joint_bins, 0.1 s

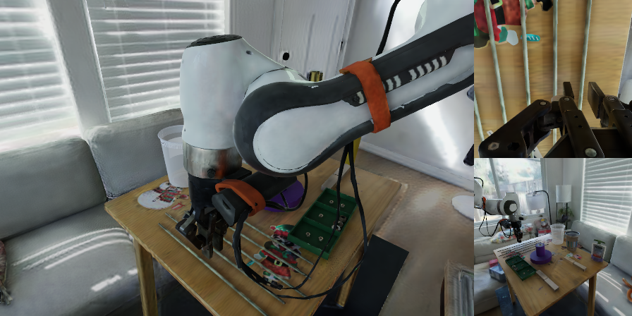R joints 10 14 13 -103 -3 118 38, 584 237 44, 2 2 -100, 24 97 3, 23. Camera 380 534 424, 41 -77 -48, -88 -48 2

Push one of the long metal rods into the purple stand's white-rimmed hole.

129 130 128 130 128 127 129 68
